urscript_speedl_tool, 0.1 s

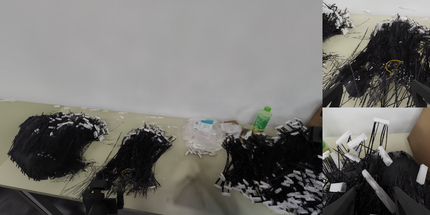R 707 559 517, 16 69 70, 97 0 -23, 49. L -198 605 299, -2 32 95, 100 2 1, 87. Base. Camera 729, 0 61 79, 100 0 0

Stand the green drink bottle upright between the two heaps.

speedl(in_tool([0.149, 0.046, -0.155, -0.30, 0.19, 0.07]), a=5) # right
rq_move(2) # right
speedl(in_tool([0.000, 0.000, 0.000, 0.00, 0.00, 0.00]), a=5) # left
rq_move(9) # left
set_base([0.000, 0.000, 0.00])
